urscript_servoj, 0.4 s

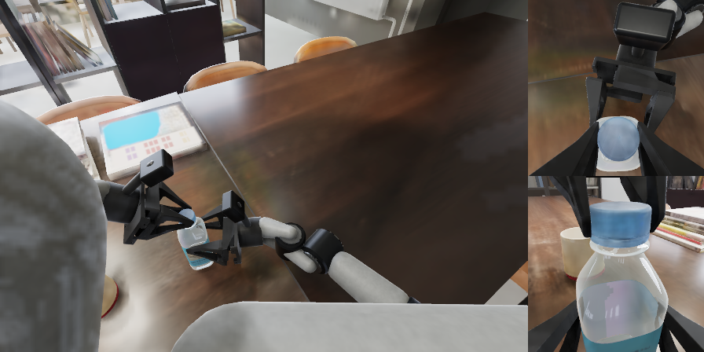R joints 7 22 -45 -113 2 2 -49, 335 203 95, -8 100 -5, 100 8 0, 56. L joints -59 101 -86 -124 39 -13 -39, 334 205 168, 25 -73 -64, -95 -32 -1, 30. Torso joints 570. Base. Camera 64 60 552, 69 1 -72, 1 -100 0
servoj([0.1204, 0.3870, -0.7867, -1.9771, 0.0307, 0.0363, -0.8477]) # right
rq_move(97) # right
servoj([-1.0333, 1.7699, -1.5027, -2.1658, 0.6808, -0.2288, -0.6735]) # left
rq_move(171) # left
set_torso([0.570])
set_base([0.000, 0.000, 0.0000])

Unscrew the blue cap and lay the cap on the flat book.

servoj([0.1684, 0.4048, -0.8041, -2.0279, -0.0048, 0.0529, -0.7480]) # right
rq_move(212) # right
servoj([-1.0633, 1.8761, -1.6042, -2.3229, 0.7811, -0.0972, -0.3979]) # left
rq_move(201) # left
